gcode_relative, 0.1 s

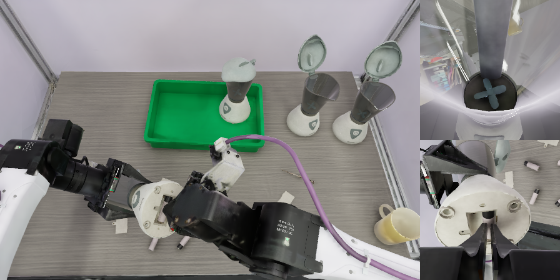R 167 74 307, 60 52 -61, -2 -75 -66, 6. L 208 144 249, 0 -73 -69, 89 -32 33, 61. Camera -3 7 850, 50 -1 -86, -1 -100 1

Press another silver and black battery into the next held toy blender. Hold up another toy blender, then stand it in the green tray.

T1 G91 G1 X-5.6 Y-8.2 Z5.7 A-0.2 B-0.1 C0.2 S5.0
T2 G91 G1 X-0.4 Y-0.3 Z0.0 A0.0 B0.0 C0.0 S21.4
